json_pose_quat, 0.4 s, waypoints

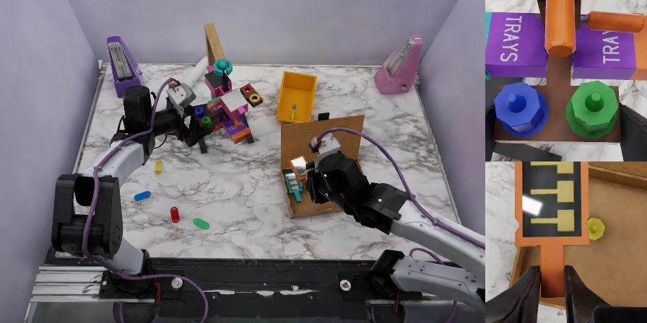R 224 -125 141, 72 31 -62, 39 -92 -1, 14. L 393 160 173, 53 -81 -26, -83 -55 1, 71. Camera -175 60 936, 50 -1 -87, 0 -100 1
{"right": {"position": [0.224, -0.125, 0.141], "rotation": [0.089, -0.883, -0.177, -0.426], "gripper": 0.014}, "left": {"position": [0.393, 0.160, 0.173], "rotation": [0.293, 0.700, -0.371, 0.535], "gripper": 0.071}}

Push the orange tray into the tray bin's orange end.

{"right": {"position": [0.222, -0.067, 0.152], "rotation": [0.090, -0.875, -0.193, -0.434], "gripper": 0.001}, "left": {"position": [0.394, 0.160, 0.172], "rotation": [0.294, 0.700, -0.370, 0.535], "gripper": 0.058}}
